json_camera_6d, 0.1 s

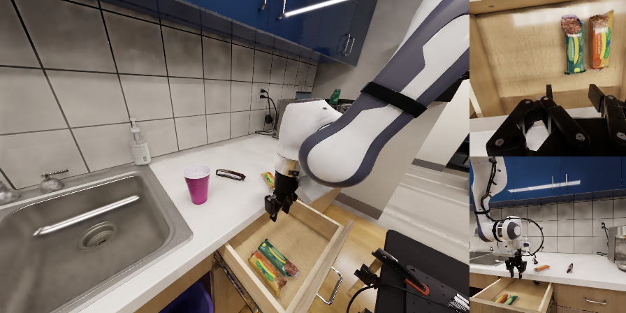R 144 185 477, -3 89 45, -83 22 -51, 55. Camera 553, 3 -91 -42
{"arm": {"position": [0.144, 0.185, 0.477], "rotation": [0.559, 0.386, -0.734, -0.828, 0.225, -0.513], "gripper": 0.055}}

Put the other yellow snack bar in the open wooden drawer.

{"arm": {"position": [0.150, 0.137, 0.482], "rotation": [0.448, 0.385, -0.807, -0.893, 0.161, -0.419], "gripper": 0.054}}
